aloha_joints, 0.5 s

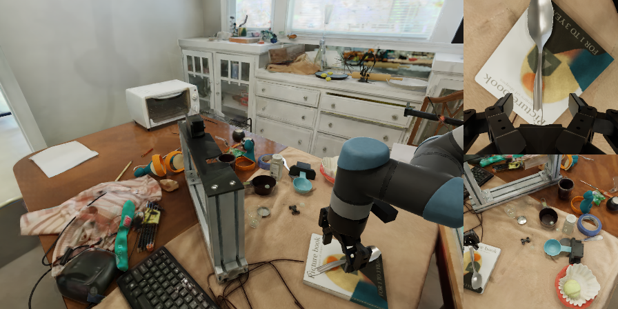R joints -177 -78 133 -143 -93 119, 397 145 76, -3 -5 -100, -90 43 0, 71. Camera 295 576 579, 63 -58 -51, -68 -73 -2
[-3.082, -1.364, 2.325, -2.502, -1.625, 2.081, 0.83]

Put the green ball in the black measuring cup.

[-3.134, -1.344, 2.289, -2.489, -1.619, 1.905, 0.83]
